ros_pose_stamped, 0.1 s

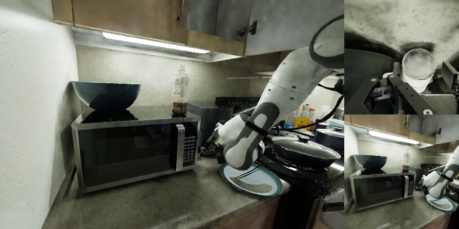R 712 -21 43, 68 8 -73, -10 100 2, 62. Camera 169 468 413, 85 -48 -21, -48 -88 5
pose: {position: {x: 0.7116, y: -0.0215, z: 0.0433}, orientation: {x: -0.042, y: 0.929, z: 0.025, w: 0.366}}
gripper: {position: 0.0623}

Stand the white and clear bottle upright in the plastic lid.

pose: {position: {x: 0.7212, y: -0.0209, z: 0.0355}, orientation: {x: -0.045, y: 0.928, z: 0.019, w: 0.370}}
gripper: {position: 0.0618}
